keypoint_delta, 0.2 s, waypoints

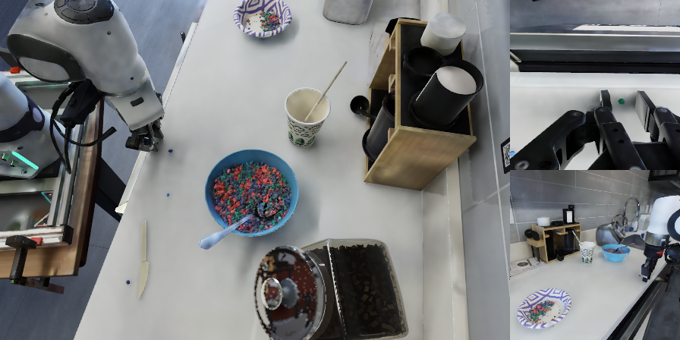R -227 639 390, 0 100 0, 21 0 98, 30. Camera 651, -1 90 45, 100 1 0

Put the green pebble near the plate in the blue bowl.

R500500499500499504498499496
